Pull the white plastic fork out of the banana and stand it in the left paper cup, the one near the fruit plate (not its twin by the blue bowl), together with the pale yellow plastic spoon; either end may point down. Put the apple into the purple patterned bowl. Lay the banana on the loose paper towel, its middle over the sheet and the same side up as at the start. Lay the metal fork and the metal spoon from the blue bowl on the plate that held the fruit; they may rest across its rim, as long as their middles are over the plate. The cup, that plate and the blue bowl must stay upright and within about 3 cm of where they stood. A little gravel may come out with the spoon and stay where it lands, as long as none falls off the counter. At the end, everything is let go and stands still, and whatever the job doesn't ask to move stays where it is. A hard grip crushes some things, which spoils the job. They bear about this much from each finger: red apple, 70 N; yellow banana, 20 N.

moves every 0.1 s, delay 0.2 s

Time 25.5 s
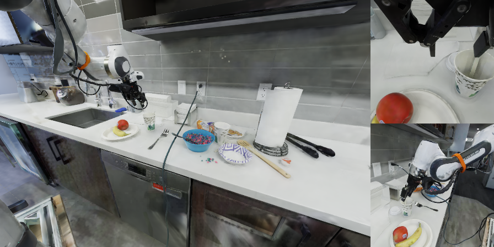C524 R425559449509594532409495541067e410465315

R461524509489522507508
R460524511489522507500
R459525511489521506500
R458525511489521506500
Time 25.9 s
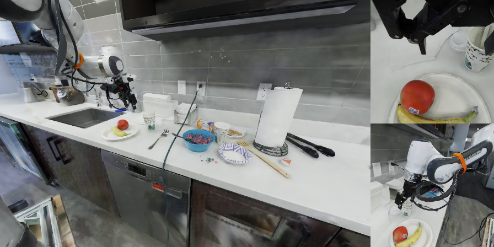C524 R412563447508598518420495560088e408467320

R459528511490520506500
R460531511491519506500
R468539511493515506500
R476546510494512505500
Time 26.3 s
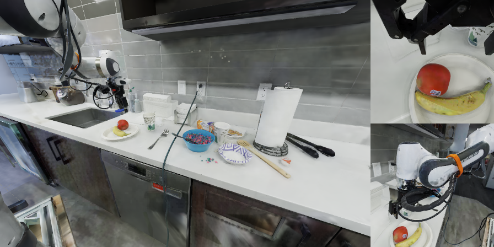C524 R400568447505600506433499575088e407471327

R485549509496508504500
R490547509498506504500
R493537510500504503500
R494531512502503503500
